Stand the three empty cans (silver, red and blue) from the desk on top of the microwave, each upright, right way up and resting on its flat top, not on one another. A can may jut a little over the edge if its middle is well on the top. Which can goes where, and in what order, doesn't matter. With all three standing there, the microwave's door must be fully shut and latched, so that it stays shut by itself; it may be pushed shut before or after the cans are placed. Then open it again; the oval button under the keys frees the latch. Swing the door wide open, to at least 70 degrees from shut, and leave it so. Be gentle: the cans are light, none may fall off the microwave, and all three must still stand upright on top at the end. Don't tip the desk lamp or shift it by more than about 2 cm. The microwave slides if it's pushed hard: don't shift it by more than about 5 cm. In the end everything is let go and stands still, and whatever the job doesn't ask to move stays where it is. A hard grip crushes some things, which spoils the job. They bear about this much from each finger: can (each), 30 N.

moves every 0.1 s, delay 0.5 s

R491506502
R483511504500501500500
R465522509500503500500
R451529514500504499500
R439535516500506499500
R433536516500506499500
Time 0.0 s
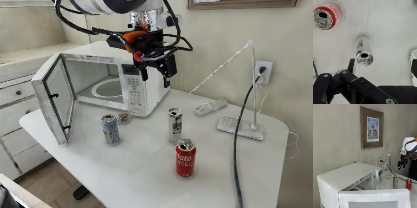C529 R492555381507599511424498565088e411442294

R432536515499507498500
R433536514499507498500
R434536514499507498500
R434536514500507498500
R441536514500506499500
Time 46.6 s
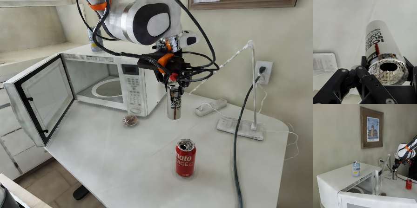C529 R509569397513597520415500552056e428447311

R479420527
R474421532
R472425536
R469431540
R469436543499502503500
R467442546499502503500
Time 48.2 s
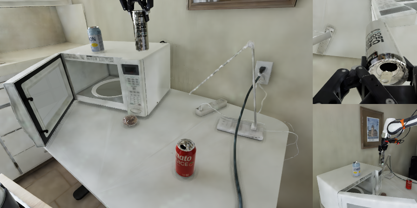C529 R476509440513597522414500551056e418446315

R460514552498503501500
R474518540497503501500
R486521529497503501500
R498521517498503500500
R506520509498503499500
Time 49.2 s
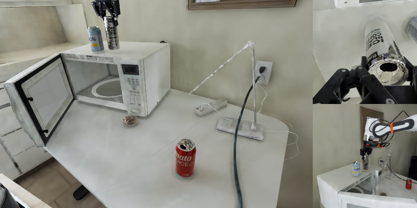C529 R443516472510597521414498551056e427457337

R507505502500502497500
R507505501499502497500
R507505501499502497500
R505505501499502498500
R503503501
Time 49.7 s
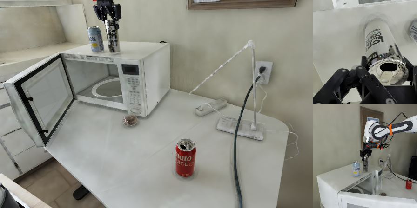C529 R443518473509597521414497551056e428458338

R502501501
R502501500
hold
hold
hold
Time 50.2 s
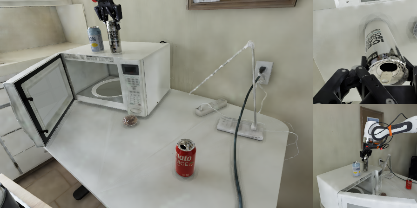C529 R445519473512597520415499552056e428458338

hold
hold
hold
hold
R499501499500499500533
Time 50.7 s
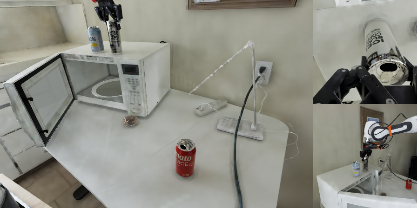C529 R445519473512597521415499553056e428458339

R499501498500499500533
R499500498500499500530
R499498498500499500521
R495487492500499499512
R491478486
R486465477
R482455468
R487462456
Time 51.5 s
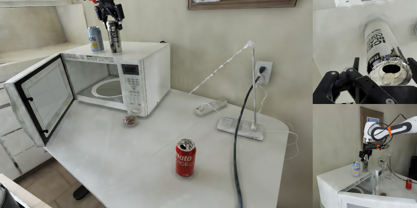C529 R445521473512597520415499553085e428458339

R494475447
R510500432499500501500
R522521422
R533536417499501500500
R539544414499502500500
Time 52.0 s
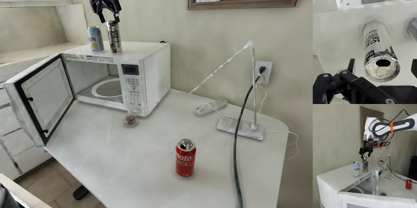C529 R441510469513597521415500552089e424455333

R541547414
R540547416500501499500
R540546419
R539545422501501499500
R539545425
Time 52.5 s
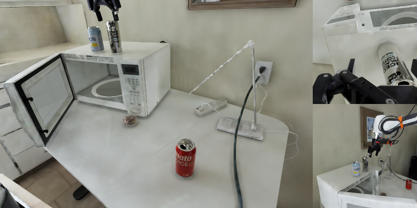C529 R448515447509598517414499551089e415446318

R540545427501501500500
R540545429
R541544431501501500500
R541544433
R541544434501501500500
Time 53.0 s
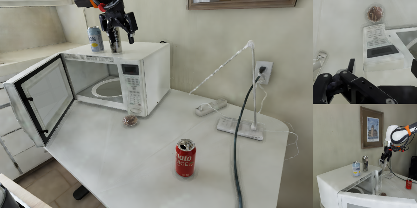C529 R465533419509599514414500552089e406443306

R541544435
R541544436501501501500
R542545437
R543546439
R544548440502500501500
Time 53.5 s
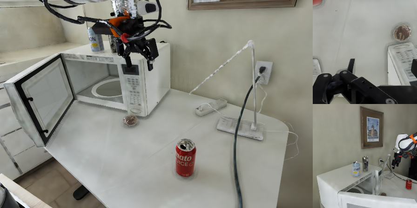C529 R482551394508599511415501552089e405442301

R545549441
R543550446501501500500
R542552450
R531545466
R522538480
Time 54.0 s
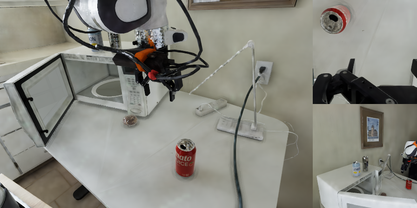C529 R497567369506599509415500552089e412443301

R514523493
R510510500
R509501502
R508497502503501499500
R507497501503501499500
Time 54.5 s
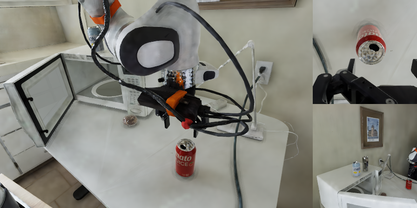C529 R510585351505600508415500552089e425445305

R506498501
R505499500
R503500499
hold
hold
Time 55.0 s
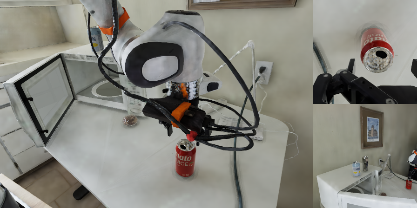C529 R511588351505599509415499552089e430446306

hold
hold
hold
hold
hold
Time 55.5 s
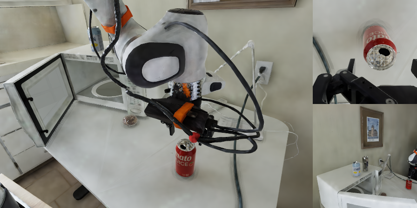C529 R513588351506599510415499553089e430446306

hold
R503512502
R506525505
R506538506
R506547507
R506543506
R506537506
R507525505
